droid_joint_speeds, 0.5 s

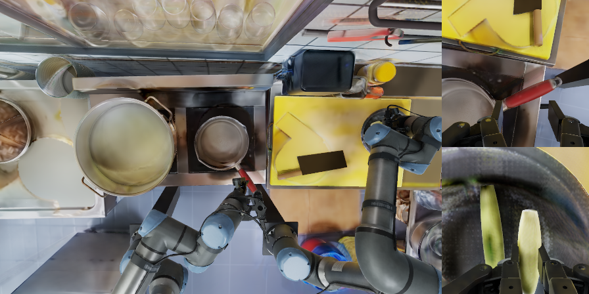R joints -116 -122 -90 -58 90 -127, 537 -713 69, 1 0 -100, 98 18 0, 19. L joints -120 -83 -114 -58 74 46, 318 -115 270, 8 -37 -93, -98 -20 0, 50. Camera 594 3 1173, -14 -3 -99, 0 -100 3

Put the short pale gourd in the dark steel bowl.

[0.00, -0.01, -0.01, 0.03, 0.00, 0.00, 0.96, 0.00, 0.00, 0.00, 0.00, 0.00, 0.00, 0.43]
